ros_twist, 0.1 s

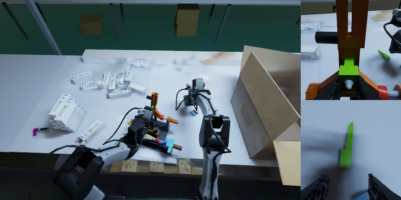R 578 -229 72, 50 5 -87, 15 -99 2, 45. L 410 16 189, 93 -31 -18, -31 -95 0, 19. Camera -53 -8 872, 62 3 -78, 4 -100 -1

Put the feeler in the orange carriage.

right_twist: {linear: {x: 0.000, y: 0.000, z: 0.000}, angular: {x: 0.00, y: 0.00, z: 0.00}}
right_gripper: {position: 0.045}
left_twist: {linear: {x: 0.024, y: -0.009, z: -0.001}, angular: {x: 0.00, y: 0.00, z: 0.00}}
left_gripper: {position: 0.000}
